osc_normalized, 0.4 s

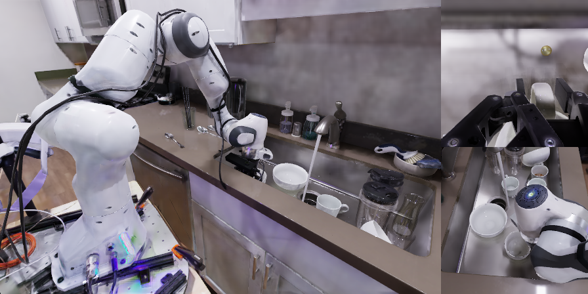R 525 62 -151, -18 1 -98, -15 99 4, 40. Camera -17 -500 467, 52 72 -46, 80 -60 -2

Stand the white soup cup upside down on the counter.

[0.001, 0.000, -0.009, 0.000, 0.000, 0.000, 0.99]
